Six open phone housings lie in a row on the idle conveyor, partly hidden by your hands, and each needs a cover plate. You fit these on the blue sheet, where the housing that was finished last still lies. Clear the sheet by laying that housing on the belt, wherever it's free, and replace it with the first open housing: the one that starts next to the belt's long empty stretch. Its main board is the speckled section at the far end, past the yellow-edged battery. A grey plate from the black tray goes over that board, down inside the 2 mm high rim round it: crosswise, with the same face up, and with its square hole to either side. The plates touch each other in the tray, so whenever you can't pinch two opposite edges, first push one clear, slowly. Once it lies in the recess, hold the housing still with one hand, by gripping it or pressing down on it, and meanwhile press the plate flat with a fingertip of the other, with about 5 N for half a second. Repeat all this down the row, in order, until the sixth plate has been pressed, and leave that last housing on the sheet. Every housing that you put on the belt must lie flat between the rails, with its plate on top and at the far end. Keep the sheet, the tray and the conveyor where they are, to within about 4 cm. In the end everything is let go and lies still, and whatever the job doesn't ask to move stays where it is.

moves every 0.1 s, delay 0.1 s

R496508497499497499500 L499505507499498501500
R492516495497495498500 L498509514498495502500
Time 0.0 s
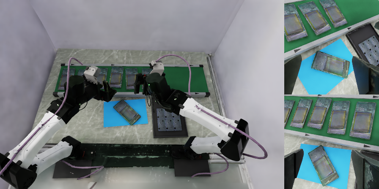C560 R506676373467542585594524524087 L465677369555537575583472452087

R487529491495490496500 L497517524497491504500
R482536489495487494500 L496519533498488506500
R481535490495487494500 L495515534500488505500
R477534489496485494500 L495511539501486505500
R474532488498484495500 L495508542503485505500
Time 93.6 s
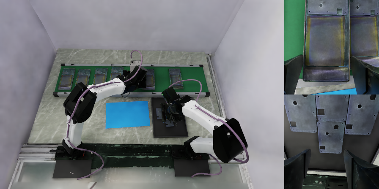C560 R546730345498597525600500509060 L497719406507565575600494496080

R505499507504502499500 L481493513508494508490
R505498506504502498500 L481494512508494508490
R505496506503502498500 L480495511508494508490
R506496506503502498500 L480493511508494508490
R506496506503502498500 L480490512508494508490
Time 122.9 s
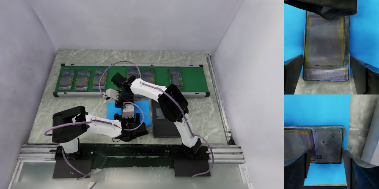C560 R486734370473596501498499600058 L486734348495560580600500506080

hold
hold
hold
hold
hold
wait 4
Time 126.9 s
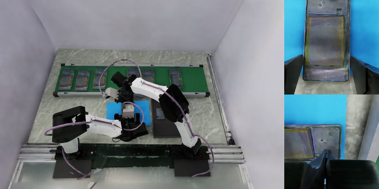C560 R486732371472596502498498600000 L486734348495560580600500506080

R502519498
R503519498
R503519497
R503519497
R503518497
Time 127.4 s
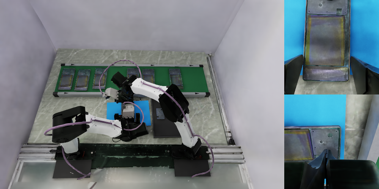C560 R486733371471596502498497600000 L486734348495560580600500506080

R502514498
R501512499
R501512499
R501511499
R501511499
R501511499
R501511499
R501510499
R501510499
R501510499
R501510499
R501510499
R501510499
R501510499
R501501499
R501492499
R506480499499504499500
R511468500499509499500
R520468500499517499526
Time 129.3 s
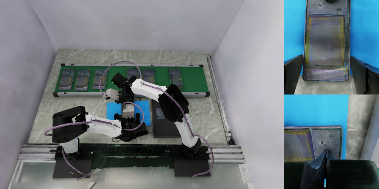C560 R487734371472596502500498600001 L486734348495560580600500506080

R528467500499524499526
R534468501500529499523
R536468501502531500500
R532468502503532501500
R529469504504532502500
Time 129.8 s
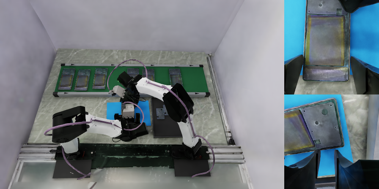C560 R498732369477597504526502597026 L486734348495560580600500506080

R526470505505532503500 L497492503
R526472505506532503500 L494483507
R525472503506530503500 L494468506
R521472501506528503500 L495454506
R517473501507525504500 L499444510505500499490
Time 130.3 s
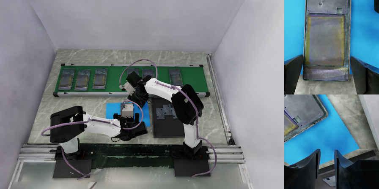C560 R508731367481598511558502582026 L483732345494568573600504505080

R517474500506523503534 L503433518509500498490
R517475499506523503534 L505425527513499496490
R512476501506518503526 L504434529515499495490
R513476501506518503500 L502432532516499496490
R508477502506514502500 L502444529516499497490
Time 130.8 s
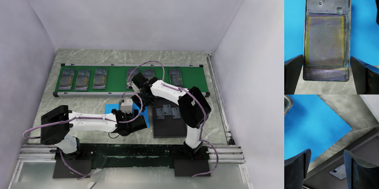C560 R513730365484598515571501570060 L483720345494571570600504504080

R512477500506516502500 L499444540516499497490
R515477499506517502500 L498444551517499495490
R519478496506520502500 L494442561518499495490
R514477499506516502500 L500445554519500493490
R508478503507513502500 L508448544520501493490
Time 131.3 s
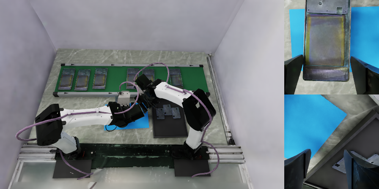C560 R518729362487598517581501558060 L477715354490573568599508505080

R509479502507514502500 L508452547520502492490
R514481499506516501500 L504453557520501492490
R513480499506514501500 L504453555520499492490
R514479500506516502500 L500453561521498492490
R511480501506514501500 L504454551521499493490
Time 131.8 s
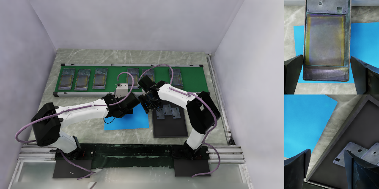C560 R520729361489597520587500548060 L475714362492574567600508503080

R516481498505516501500 L502453558521500493490
R518481498506518501500 L498452566521499493490
R515481498505515501500 L500453559521498494490
R517481498505516500500 L499452564522498494490
R512481500505513500500 L504454555522498495490
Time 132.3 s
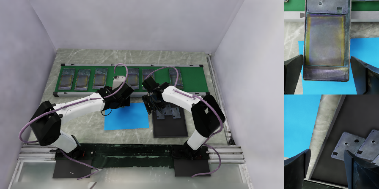C560 R524728359491597522593500536060 L472712373495574567600505501080

R517483496505516500500 L501456563522498495490
R521484494505518499500 L495456570522497496490
R518484495504515499500 L497455564522497496490
R518483496504516499500 L496453568523497496490
R514484498504513499500 L501452555523498496490
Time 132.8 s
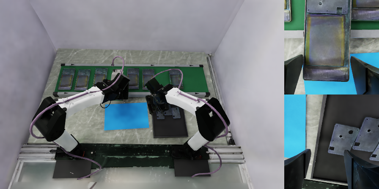C560 R528727357494597524597500523060 L469714383497575566600504499080

R514485497504511499500 L502451551523497496490
R515487496504511499500 L497458557523496497490
R517488495504513499500 L494465566523496497490
R515488497504511499500 L494464563523495497490
R515488498504512499500 L492466565523495498490
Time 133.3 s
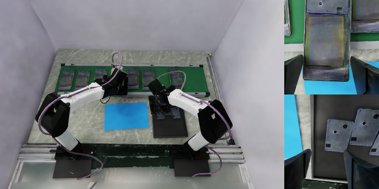C560 R531728355497597524599500513060 L468717391499576565600503498080

R512487500504510499500 L497458557524496498490
R511491499504509498500 L499462556525497497490
R509492500504507498500 L498466553525496497490
R508493501505506499500 L497471550525495498490
R507493503505505499500 L496474546524495499490
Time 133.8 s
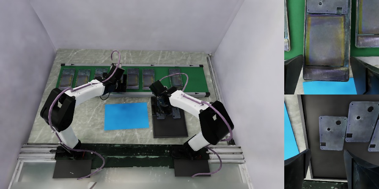C560 R533730354499597523600499507060 L468721398502575566600500496080

R505494504506505500500 L495476541523494500490
R504493506506505500500 L494474537522494500490
R503493507506504500500 L494472536522494500490
R503492507506504500500 L493472535521494500490
R503491507506504500500 L493473534520494501490
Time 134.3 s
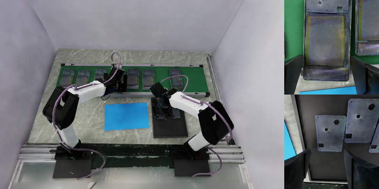C560 R533732353499597523600500507060 L468724400503574568600499495080

R504490506505504499500 L493475534520494501490
R504489506505504499500 L493476533520494501490
R504489506505504499500 L493474532519493501490
R504489506505504499500 L493471532519493501490
R504489505505504499500 L492470532519493501490
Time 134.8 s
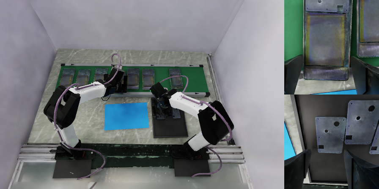C560 R534732354500597524600499506060 L468726400504573568600499495080

R503490504504503500500 L493470532519493501490
R502492502 L493470532519493501490
R501496500 L493470532519493501490
L493470532519493501490
L492471529518493501490
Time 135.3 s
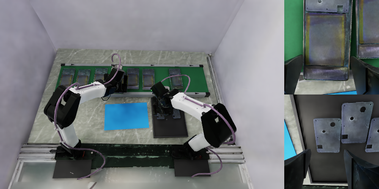C560 R535730355500596528600499502060 L468726402504572570600500495080

L493472525516493500490
R498499501 L495476520513494500490
R498499502 L497480515511495499490
R498499502 L499483511508496499490
R498500501 L500487507506498499490
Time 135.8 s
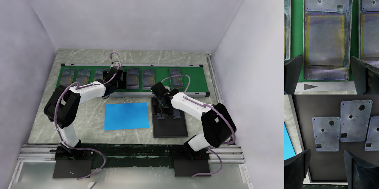C560 R535729355501596528600499502060 L466721407499563577600502500080

L501491503503499499490
L502494501
L502495499
L502496499
L502496499
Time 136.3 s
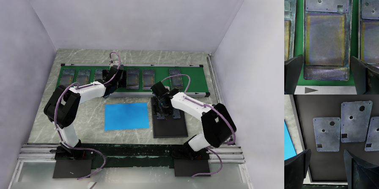C560 R535729355501596528600499502060 L466720408498561579600502501080

L502497499
L502499499
L502501499
L502501499
L502501499
L502501499
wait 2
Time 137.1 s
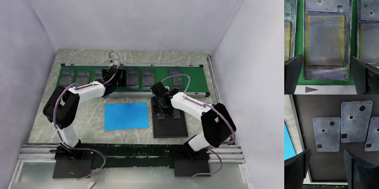C560 R535729355501596528600499502060 L466719408498561579600501501080

hold
hold
hold
L502499501
L502499501
hold
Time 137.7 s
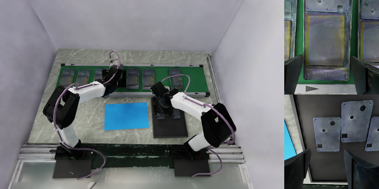C560 R535729355500596528600499503060 L466719408498561579600501501080

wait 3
L500504501498500500490
L500508501496500499490
L500512501494500500490
L499518500492500500490
L497525499490499501490
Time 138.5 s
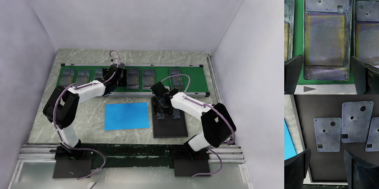C560 R534729355500596528600499503060 L468717409501562579600499500080

L495530498488499502490
L494531497488499502490
L494529497488499502490
L494523497491499501490
L495519497493499501490
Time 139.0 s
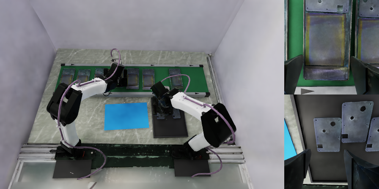C560 R534729355500596528600499503060 L468723409500569572600499500080

L495516497495499502490
L495515497496500502490
L495514498496500502490
L495514498496500502490
L495513498497499502514
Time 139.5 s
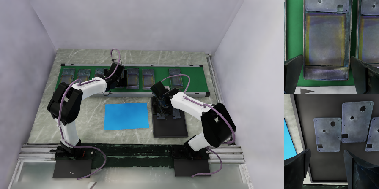C560 R534729355500596528600499503060 L467724409500571571600499500080

L496509498498499502507
L498504498499500501507
L498503498
L498503499
L499502498
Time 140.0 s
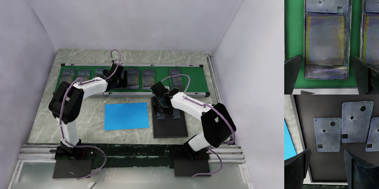C560 R534729355500596528600499503060 L467726409500572570600500501086

L499502498
L499502498
L499494498
L499487498
L496471499
L494455499501500500500
L479456499505500500500
L465462497509501500500
L457475495510502500500
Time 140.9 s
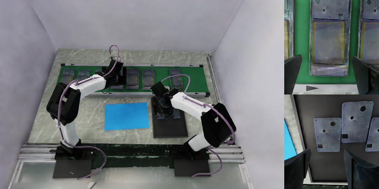C560 R534729355500596528600499503060 L463716410499569572600499502086

L454491494510503501500
L461498497510505500500
L469497500511506500500
L482492502510506499500
L489490504511506498500
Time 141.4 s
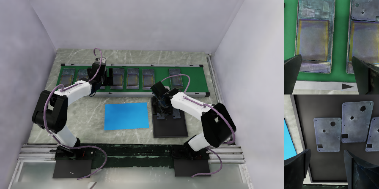C560 R534729355500596528600499503060 L444718408496564577600501504086

L493491504510506498500
L491495502509506498500
L491496501507505499500
L497497501507505499500
L502497501506504499500
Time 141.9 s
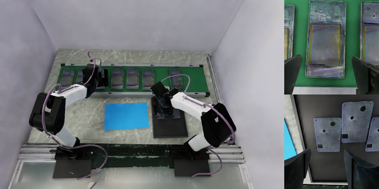C560 R534729355500596528600499503060 L439719409498559581600501502086

L505498500505504499500
L505500500504503499500
L505503499503503499500
L504505498502503499500
L504505497501503499500
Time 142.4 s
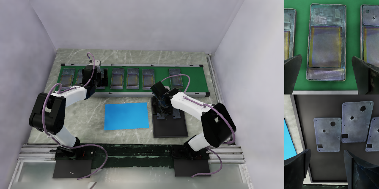C560 R534729355500596528600499503060 L439719409499556583600500501086

L504505497500503499500
L504505497
L504505497
L503505497
L503505497
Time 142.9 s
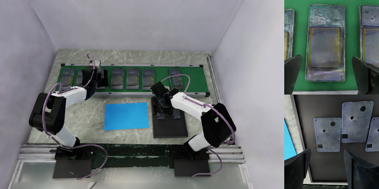C560 R534729355500596528600499503060 L440719409500555583600500500086

L502504498
L501502499
hold
hold
hold
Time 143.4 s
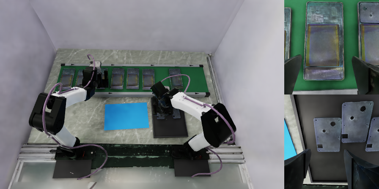C560 R534729355500596528600499503060 L440720409502556583600499498086

hold
R500504497 L497503500
R500508495 L494506500499498501500
R501512493 L494508500498498501500
R501514494 L496509500497499501500
R499510496 L498507499
R497508499 L499506499
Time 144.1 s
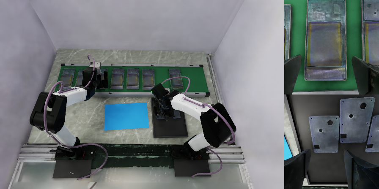C560 R536733353501596527600498503060 L439723409501557582600500499086

R497508500 L498505499498499500500
R498507499 L498507499
R498505498 L498508499497499501500
R498503498 L498509499
R498502498 L499508499
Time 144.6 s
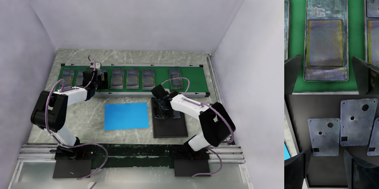C560 R535734353500596528600499503060 L439725408501559581600500499086

R498502498 L499505499
R498502498 L499502500
R499502498
R499501498
R500501499
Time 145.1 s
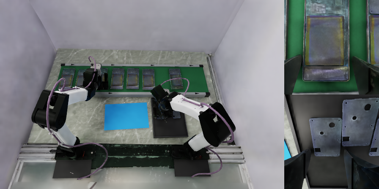C560 R535734353500596528600499502060 L439726408501560580600501499086

hold
hold
hold
R500500500500500500477 L500500500499500500477
R500500499499500500477 L500500500499500500477
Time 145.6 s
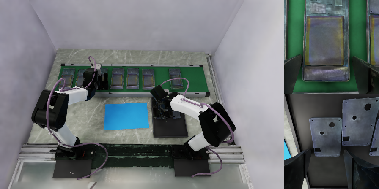C560 R535734353501596528600499502050 L439726408500560580600501499081

R500500500499500500482 L500500500499500500482
R500500499499500500493 L500500500499500500483
R500500499499500500493 L500500500499500500483
R500500499499500500493 L500500500499500500483
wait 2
L500490500
L500480500
R500491499 L505464493
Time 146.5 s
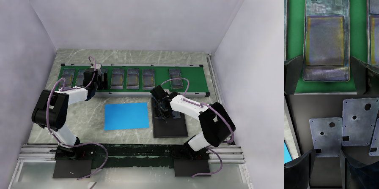C560 R535734353501596529600499502044 L439726408500561579600501499080

R500481499 L510449485
R496476501499496500490 L519450474503499499490
R491471507501493500490 L526454471506498499490
R488469510503489501504 L532465468507497498490
R490475508502489500500 L522479474505496499490
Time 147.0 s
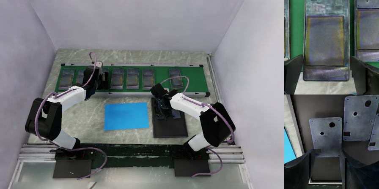C560 R533729353500596526600499504044 L446714400502563578600501496080

R489482507502486500490 L517489470504494499490
R488488508501484499490 L514493467503493500490
R484490511501481499504 L519493463504493500490
R486490511502483500500 L518489470505494499490
R485490512503482500490 L517488472506494499490
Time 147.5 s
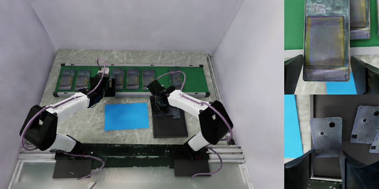C560 R529727355497597524598499519044 L456714386502565576600502496080

R484489512503482501490 L514490471506492499490
R480489515503480501504 L517492465506492499490
R482489514503483501500 L513492470506493499490
R483490514504482501490 L512492471506492499490
R483490514504481501490 L510493471506491499490
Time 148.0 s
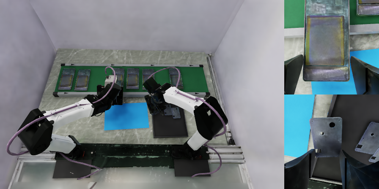C560 R525727358493597523594499535044 L465714375503565576600501495080

R480489515504479501504 L514493467506491500490
R482489515504482502500 L512492473506492499490
R481489515504482502490 L512491474506492499490
R482489514504482502490 L513491476507490498490
R479489516504480502504 L518491473508491499490
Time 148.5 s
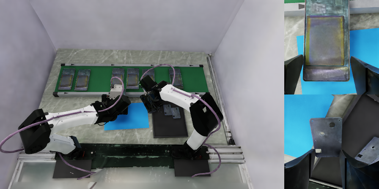C560 R521727361489597521586499551044 L472716362500565576600502498080

R482489513504482501500 L516492478508492499490
R482489513503482501500 L513497479508492499490
R482489512503481501490 L511501480508491499490
R480489513503479501490 L515504477508491499490
R483490510503482502504 L513501482508493499490
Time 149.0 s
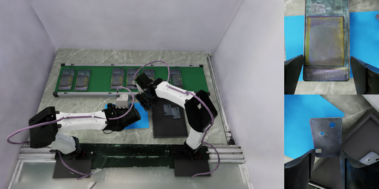C560 R515726365484597519574499567044 L482721348498566575600502500080

R480490508503479501500 L509508488509493499490
R477489508503475501490 L504514493510493499490
R471488508503471501490 L501516498510495499490
R469488506503468502504 L500515501510497500490
R470488503502467502500 L498509505510498498490
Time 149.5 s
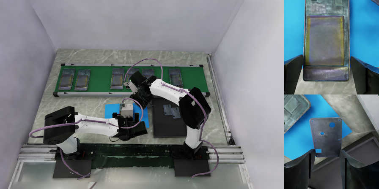C560 R508726367480597515557499582044 L485729343495567574600502504080

R471489502502467502490 L497506507510498499490
R470489501502467501490 L496502507510498500490
R470489501502466501504 L496498507509498500490
R472489500502468501500 L495495506509499501490
R476489500501471502490 L494495505508499501490
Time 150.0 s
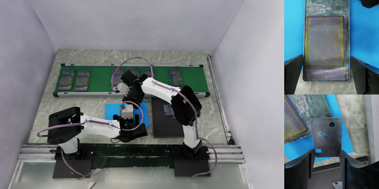C560 R498726367476597507525499597044 L486732344496566575600500506080

R481490500501475502490 L494495505508499501490
R484491500501479502504 L493495505508499501490
R486492500501482502500 L493494505508499502490
R486493500501484502500 L495494505507499502490
R489495500501487502490 L498493505505499501490
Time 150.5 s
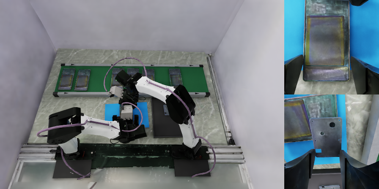C560 R493726368476597501504500600044 L484732344495562578600501506080

R491497500501491502490 L498494504503500500490
R493498500501493502504 L499496502
R494497501502495503500 L499498501
R494496501502495503500 L500498500
R494495501502496503490 L500498500
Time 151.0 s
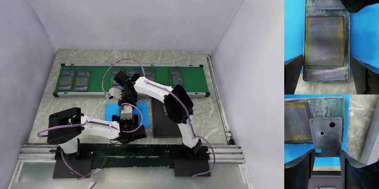C560 R493727368476597499499500600044 L484731345494560580600501506080

R494495501501496503490 L501498500
R494495501501496503504
R494495501501496503500
R494495501502496503500
R495495501502497502490
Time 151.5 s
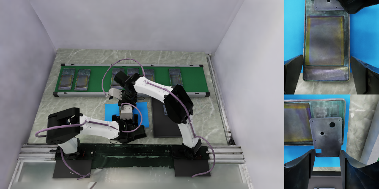C560 R492727367476597499497500600044 L484730345495560580600501506080

R496495502
R497495501501500502504
R499496502
R499496502
R500496502501501501490
